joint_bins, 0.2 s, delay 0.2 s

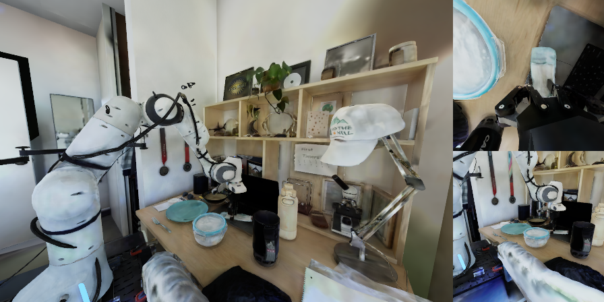R joints 4 32 -5 -114 4 146 57, 608 -11 40, -1 0 -100, 88 47 -1, 42. Camera 89 -570 505, 64 76 -12, 77 -64 0

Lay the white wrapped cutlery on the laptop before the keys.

128 128 128 128 128 128 128 6
